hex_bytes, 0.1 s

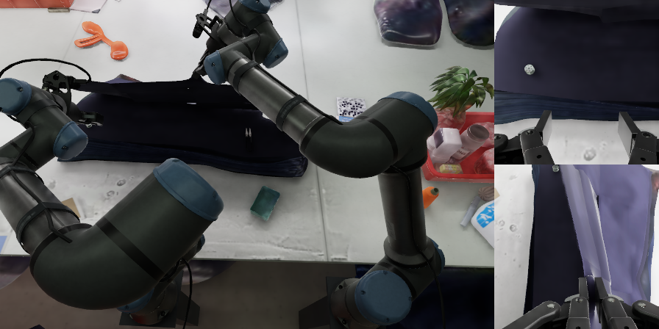R -155 696 754, -61 79 -1, 12 10 99, 9. L -472 734 583, 2 87 49, 100 1 -5, 63. Camera 1009, 1 86 51, 100 -1 0

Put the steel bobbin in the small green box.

800800800800800800FFF7F370E9178088117FE6C3
